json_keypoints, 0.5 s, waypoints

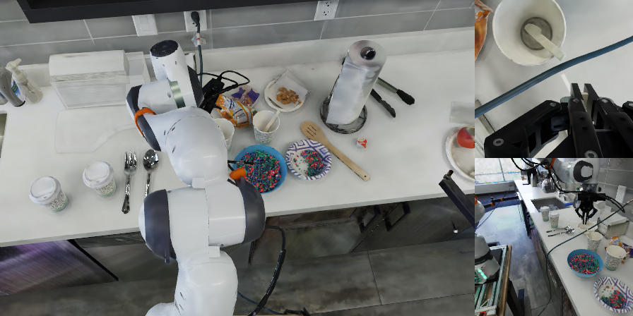R 612 50 166, -5 -13 -99, -93 36 0, 10. Camera -56 -68 1268, 46 -1 -89, 0 -100 1
{"arm": {"points": [618.3, 66.0, 284.4, 626.0, 44.9, 165.6, 598.3, 55.6, 165.6]}}

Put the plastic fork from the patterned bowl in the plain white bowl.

{"arm": {"points": [674.0, 116.4, 230.8, 672.7, 89.7, 113.4, 654.5, 98.0, 113.4]}}
